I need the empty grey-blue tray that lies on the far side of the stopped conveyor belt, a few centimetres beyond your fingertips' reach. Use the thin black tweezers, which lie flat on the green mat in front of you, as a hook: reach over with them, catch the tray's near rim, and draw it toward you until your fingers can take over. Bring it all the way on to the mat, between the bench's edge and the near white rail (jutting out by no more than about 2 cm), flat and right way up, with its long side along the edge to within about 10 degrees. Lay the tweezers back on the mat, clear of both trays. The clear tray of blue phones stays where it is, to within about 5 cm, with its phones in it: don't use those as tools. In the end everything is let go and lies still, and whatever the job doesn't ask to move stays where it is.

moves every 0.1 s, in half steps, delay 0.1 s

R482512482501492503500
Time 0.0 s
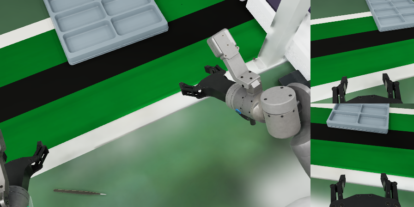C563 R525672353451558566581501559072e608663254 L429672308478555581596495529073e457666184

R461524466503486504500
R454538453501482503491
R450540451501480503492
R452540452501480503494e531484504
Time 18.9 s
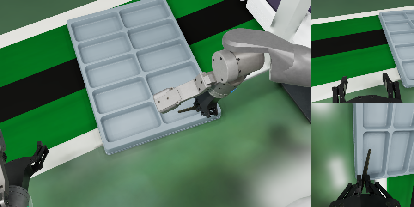C563 R531690341481597518470477593008e618608308 L429672308478555581596495529073e457666184

R544512515507528526494
R546512515508530524494
R547514514507528523494
R547512514507528523494
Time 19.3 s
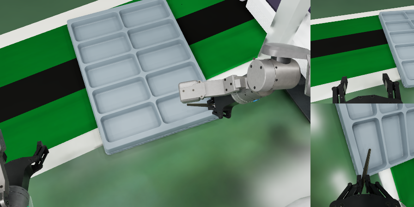C563 R539692343468591527495470595008e631609297 L429672308478555581596495529073e457666184

R548512515508528524494
R548512515509528522494
R550514515507528521494
R548514516507528523494
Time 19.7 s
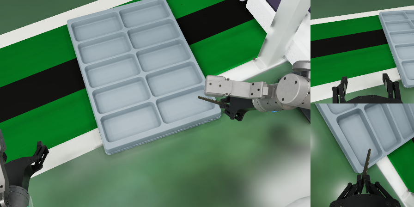C563 R547694346458582539520467592008e639604288 L429672308478555581596495529073e457666184

R550514515507530521494
R551516514507530521494
R549516513507528521494
R553516515506528520494
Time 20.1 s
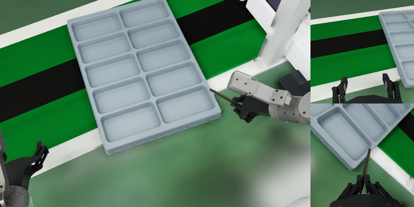C563 R555697348454572551544468584008e643600284 L429672308478555581596495529073e457666184

R552516516507528521494
R552514516507528521494
R551516514505528522494
R550516515507528521494
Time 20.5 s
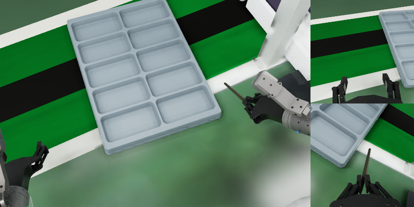C563 R564699351453562563565475572008e644599283 L429672308478555581596495529073e457666184

R550516515507528521494
R548516512507528523494
R548516515507530521494
R547518514506528520494
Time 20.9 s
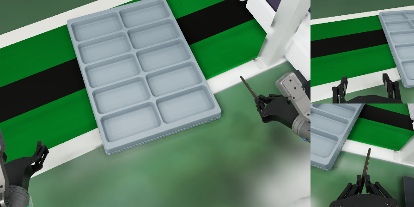C563 R574702354458550576582485555008e643603283 L429672308478555581596495529073e457666184

R545516513507528523494
R545516513507526521494
R542520509506524520494
R531528504505518513494
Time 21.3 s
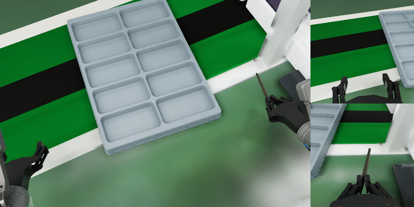C563 R582705356466540585592498538008e641609284 L429672308478555581596495529073e457666184

R521536499505510507494
R510524498
R507522499
R504520500
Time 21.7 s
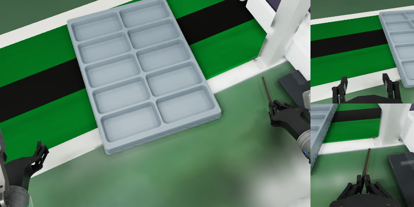C563 R585710356468538587594501534008e640615284 L429672308478555581596495529073e457666184

R504522497503500499494
R502512501
R502510501
R504510502504500502494
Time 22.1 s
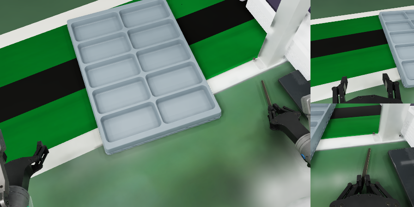C563 R585714355468537587594500534008e638618285 L429672308478555581596495529073e457666184

R503512499
R503514499
R502512501e499518488
R502508501e501516489
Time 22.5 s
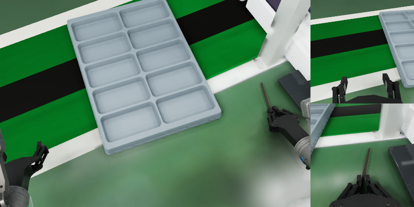C563 R585717354467536587594501535008e638620284 L429672308478555581596495529073e457666184

R505504503
R504502502
R504502502
R504502502
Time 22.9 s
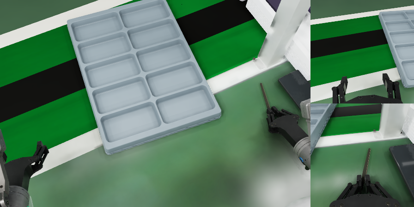C563 R585717354467536587594501535008e638622283 L429672308478555581596495529073e457666184

R504502502
R504502502
R504502502
R504502502
R504502502501502498522
R504502502501502498522
R504502502501500498517
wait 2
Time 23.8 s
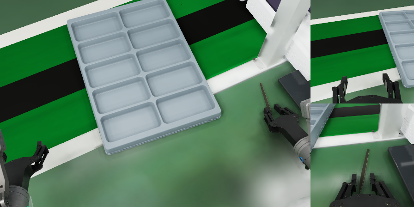C563 R586717355468535588594500534027e638621283 L429672308478555581596495529073e457666184

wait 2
R499482497
R499460497
R496440503502500501505
R494434508501500503505
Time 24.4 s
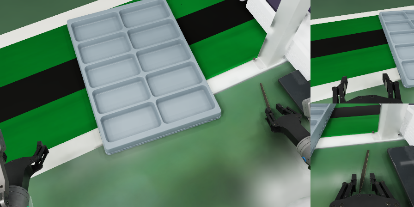C563 R586712353468537587594500534029e640617283 L429672308478555581596495529073e457666184

R469444518497500501500
R448454526496502498500
R431468533496500500500
R427482536494500499500
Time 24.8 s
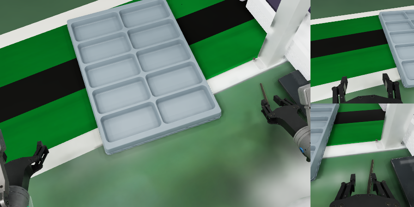C563 R578705357469542585594499534032e641612284 L429672308478555581596495529073e457666184

R424488537492500498500
R448486526
R449484527497500501500
R441494529494502499500
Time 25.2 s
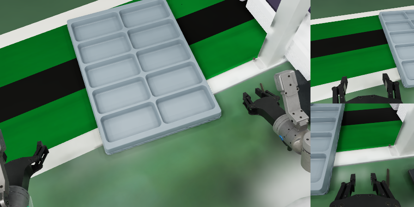C563 R568706361470549582594499534032e638615287 L429672308478555581596495529073e457666184

R424486537493500501500
R452488526
R455486529498502499500e483526507
R445494531495502497500
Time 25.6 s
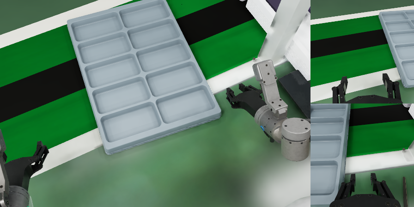C563 R557706365471554579594499534032e634620289 L429672308478555581596495529073e457666184

R427490536494502499500
R456490527
R452486530497500501500
R445494531493500497500
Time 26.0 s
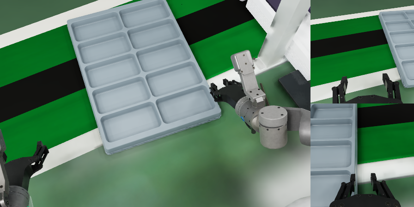C563 R546707369472559576594500534032e628626293 L429672308478555581596495529073e457666184

R427486540494502499500
R452486530
R455486529498502499505
R447494532493500497505
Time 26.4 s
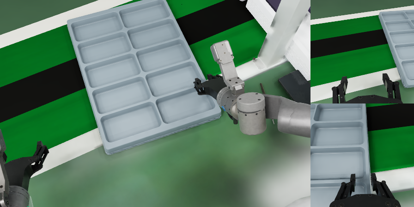C563 R536707374474564572594500534033e620631297 L429672308478555581596495529073e457666184

R426488538492500498500
R455486529
R453486528498502499500
R447494532493502497500
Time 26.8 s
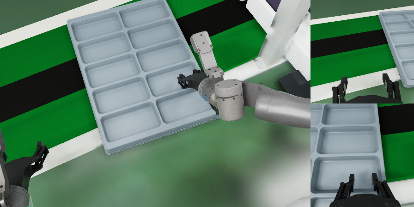C563 R525708378475569568594500534036e610635301 L429672308478555581596495529073e457666184

R426488538492502498500e426522520
R456486532e453514510
R457488528497502501500
R449494533493502497500
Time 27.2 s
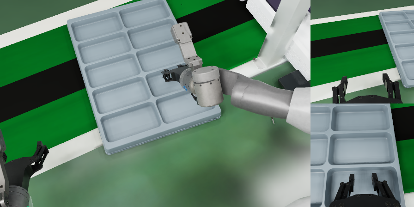C563 R514708382477573564594500534036e598637304 L429672308478555581596495529073e457666184

R427490536492500498500
R453488528
R460490527496502498500
R456496527494502495500
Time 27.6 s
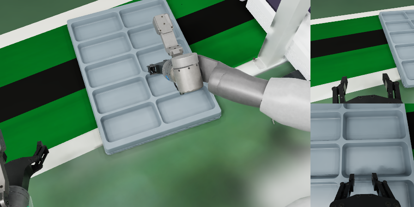C563 R504709387478577560594500534036e585637307 L429672308478555581596495529073e457666184

R445488527496502498500
R459488525498502499500
R473492520498502499500
R478492518498502499500
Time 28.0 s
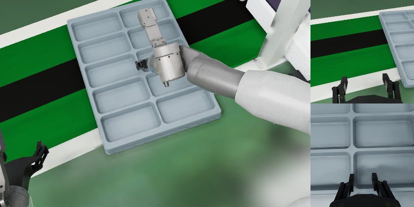C563 R495708390479580557594500534036e574635309 L429672308478555581596495529073e457666184

R481492515
R482492514498500499500
R485492513
R486490515
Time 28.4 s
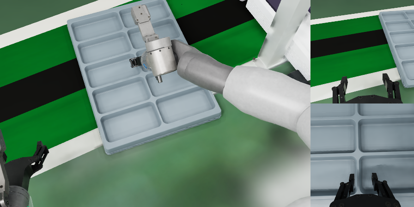C563 R491708392480581554594501534036e567633309 L429672308478555581596495529073e457666184

R487492514501502498500
R487492514
R489490510
R496492509
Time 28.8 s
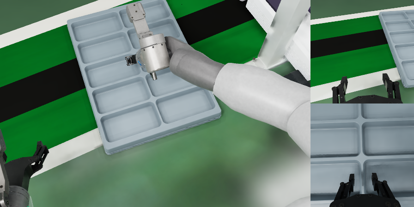C563 R489708392480582554594501533036e563631309 L429672308478555581596495529073e457666184

R501494507
R501492507
R501492507
R501492507
R501492507
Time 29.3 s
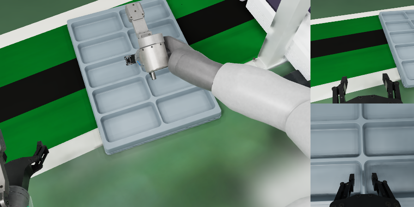C563 R489708393481582554594500533036e562631309 L429672308478555581596495529073e457666184

R500494504
hold
hold
hold
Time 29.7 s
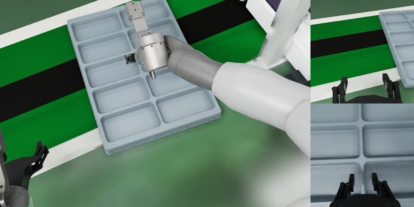C563 R489707393481581555594500533036e562631309 L429672308478555581596495529073e457666184

R501512498
R501522498
R503528495
R502520492
R501518494498502499500
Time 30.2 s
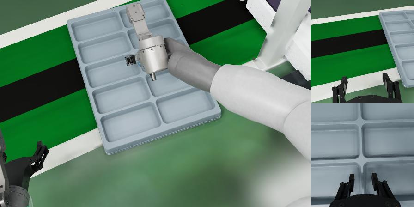C563 R489710394481581555594500533036e561632308 L429672308478555581596495529073e457666184

R501520494
R501522494
R503522495
R501520494
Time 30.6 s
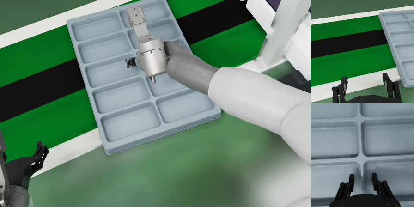C563 R489713393481581555595500532036e560632307 L429672308478555581596495529072e457666184

R501514494498500499464
R500510496498500499464
R500506496498500499477
R502504496500500500491
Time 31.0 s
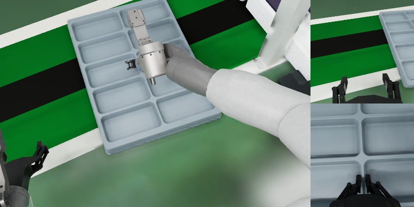C563 R489714393481581555595500532010e559632307 L429672308478555581596495529072e457666184

R502504496500500500491
R502506496498500499491
R501504498
R501504498
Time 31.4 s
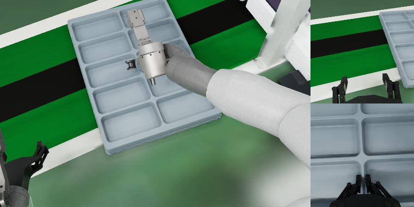C563 R489714393482582555595500532010e559632307 L429672308478555581596495529072e457666184

R501504498
R502504496
R502504496
R502504496
R501504498
R501504498
R503490490500498500491
R506476483500496500491
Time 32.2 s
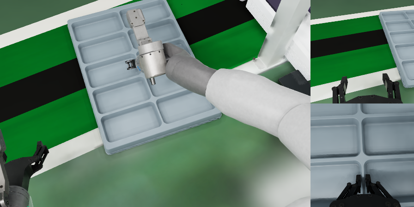C563 R490714392482582554595500532010e562633307 L429672308478555581596495529072e457666184

R505478467501484503491
R501484452501472503491
R506496436500464500491
R505494434502462501491
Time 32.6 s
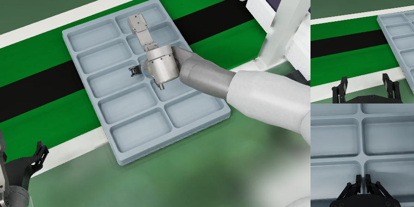C563 R491712383473582550588500548010e575634309 L429672308478555581596495529072e457666184

R507492435502462501491
R508492433502462501491
R508492433502462501491
R508494433500462500491
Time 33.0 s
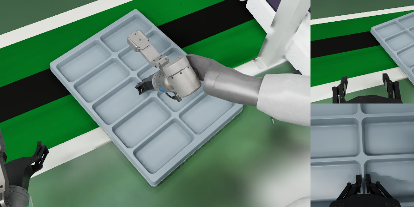C563 R493712368460582541572500570010e589633309 L429672308478555581596495529072e457666184

R510494434500462500491e554490495
R512490435502462501491e552488494
R517492433501464503491
R520494432502462501491
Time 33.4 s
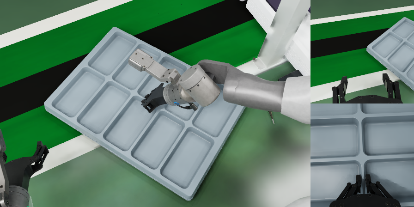C563 R496712354450582528550501587010e600630309 L429672308478555581596495529072e457666184

R523492433502464501491
R522488437502464501491
R513490464502478501491
R513490464503478504491
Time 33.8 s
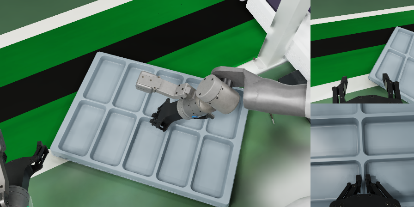C563 R501712341446583516529501596010e608625308 L429672308478555581596495529072e457666184

R517488446503468504491
R516494459500478500491
R512490461502478501491
R516488448503468504491
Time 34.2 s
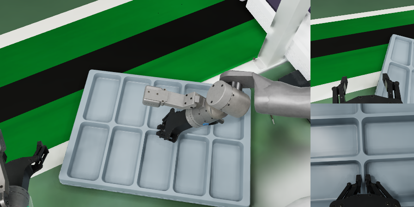C563 R504712332443582506512500599010e612622307 L429672308478555581596495529072e457666184

R513492460501478503491e520494492
R514492462502478501491e518496491
R517492446501470503491
R514494458499478502491
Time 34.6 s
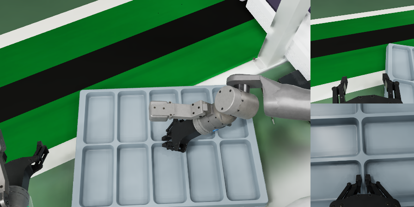C563 R509712321443582495491501600010e615620306 L429672308478555581596495529072e457666184

R515494460502478501491
R516490448504468502491
R512494457499478502491
R512492461501478503491
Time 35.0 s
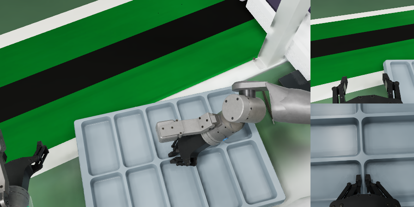C563 R513712312445582485475501597010e618618305 L429672308478555581596495529072e457666184

R515492456502474501491
R513492460500478500491
R509494469501484503491
R509496473503486504491
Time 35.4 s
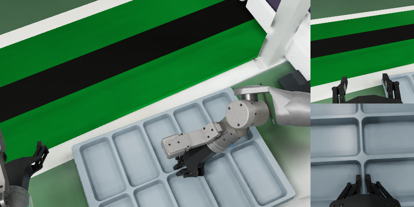C563 R516712304447582477461501592010e619617305 L429672308478555581596495529072e457666184

R508496475501488503491
R506498478499494502491
R503500484
R503502484
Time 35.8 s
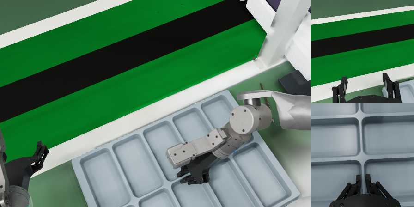C563 R518712300448582475457501590010e620617305 L429672308478555581596495529072e457666184

R502502487
R501502489
R501504489
R501506489
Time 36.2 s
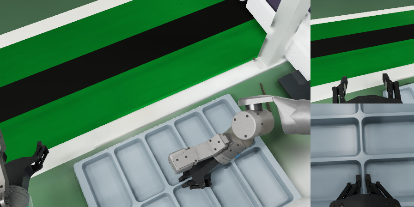C563 R519714298448582475457500590010e621617304 L429672308478555581596495529072e457666184

R499502493
R497498496
R497498496
R497498496
R497496496
R497498496
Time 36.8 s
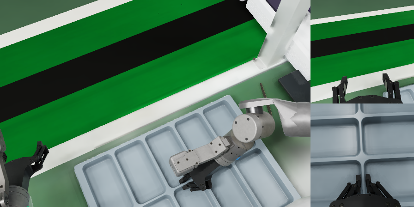C563 R519714297448582475457500590010e621617304 L429672308478555581596495529072e457666184

hold
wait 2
R499498502502500501518
R499498502500500500518
R500500500500500500515
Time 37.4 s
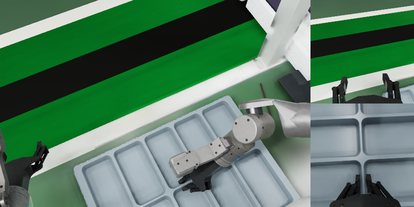C563 R519714296448581475456500590024e621617304 L429672308478555581596495529072e457666184

hold
hold
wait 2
R501480503501500498506
R501460503501500498506
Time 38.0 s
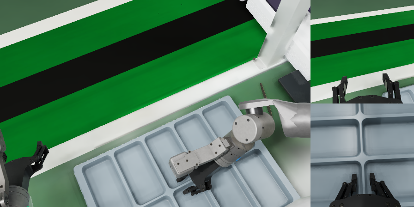C563 R519713296448582475456500590029e622616303 L429672308478555581596495529072e457666184

R508446493499500502512
R520448481499500502509
R534458472500500500517
R537466469500500500513
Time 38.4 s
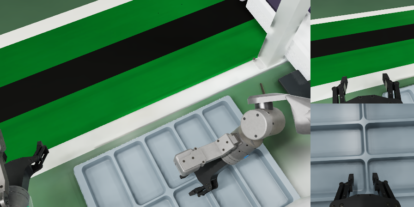C563 R523704294448582475457500590044e627611300 L429672308478555581596495529072e457666184

R535476473500500500508
R529482476
R520486481
R514488485500498500507
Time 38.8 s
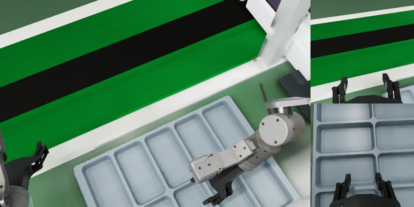C563 R529700289448582475457500590051e633607296 L429672308478555581596495529072e457666184

R513490486500498500507
R512492488500500500505
R512492488
R510492489
